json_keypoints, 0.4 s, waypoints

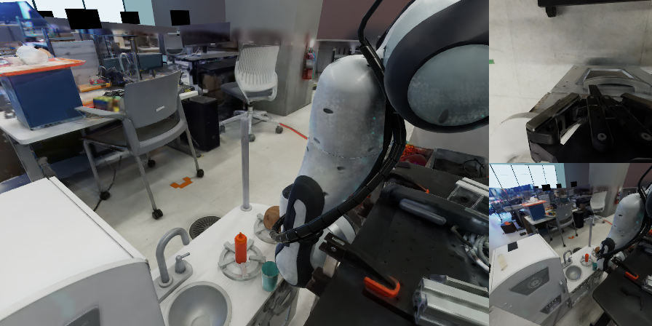R 477 -62 -37, -3 -19 -98, -5 98 -18, 0. Camera 270 427 631, 57 -65 -49, -75 -66 0
{"arm": {"points": [480.0, -39.6, 80.8, 477.0, -71.8, -35.2, 476.0, -51.9, -38.9]}}

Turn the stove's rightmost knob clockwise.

{"arm": {"points": [482.5, -42.1, 81.0, 484.0, -73.6, -35.3, 483.0, -53.8, -38.9]}}
